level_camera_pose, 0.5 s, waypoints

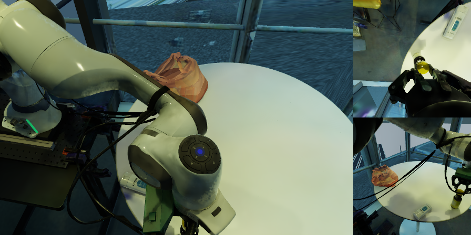R 39 733 255, 0 100 3, 3 -3 100, 41. Camera 862, 0 77 64, 100 0 0
R510683314500600503503497600041

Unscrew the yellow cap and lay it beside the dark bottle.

R496685322500600501512499599001
